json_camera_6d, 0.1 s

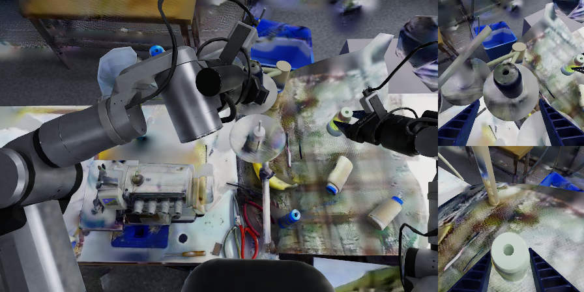R 367 -85 861, -46 -35 81, 80 -57 20, 48. L 59 -150 647, 40 -32 86, 85 47 -22, 80. Camera 938, -4 -36 -93
{"right": {"position": [0.367, -0.085, 0.861], "rotation": [-0.393, -0.743, -0.543, 0.796, -0.570, 0.204], "gripper": 0.048}, "left": {"position": [0.059, -0.150, 0.647], "rotation": [0.338, -0.823, -0.456, 0.854, 0.472, -0.218], "gripper": 0.080}}

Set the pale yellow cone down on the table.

{"right": {"position": [0.374, -0.068, 0.902], "rotation": [-0.399, -0.763, -0.508, 0.812, -0.552, 0.191], "gripper": 0.002}, "left": {"position": [0.059, -0.150, 0.647], "rotation": [0.339, -0.822, -0.457, 0.853, 0.474, -0.219], "gripper": 0.081}}
